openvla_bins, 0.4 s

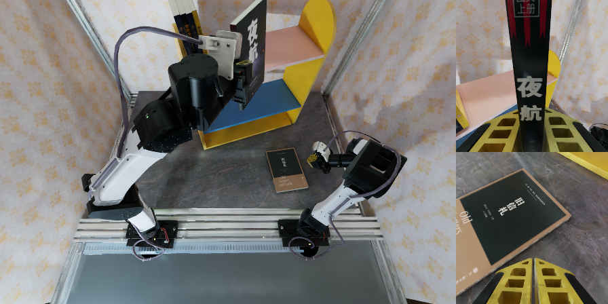R 374 40 895, -66 4 75, 45 -78 44, 0. L 32 -199 445, 48 -74 48, 87 32 -37, 13. Camera 854, 0 -48 -87

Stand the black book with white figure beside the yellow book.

128 128 128 128 128 128 0 127 119 121 141 124 124 0
